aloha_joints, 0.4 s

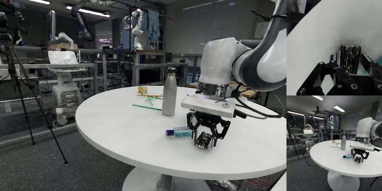R joints 1 15 23 -154 -22 167 114, 354 192 17, 0 0 -100, 94 35 0, 58. Camera 84 629 307, 81 -52 -26, -54 -84 3
[0.020, 0.254, 0.396, -2.683, -0.385, 2.913, 1.998, 0.66]

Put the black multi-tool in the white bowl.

[0.020, 0.254, 0.396, -2.684, -0.385, 2.913, 1.998, 0.21]
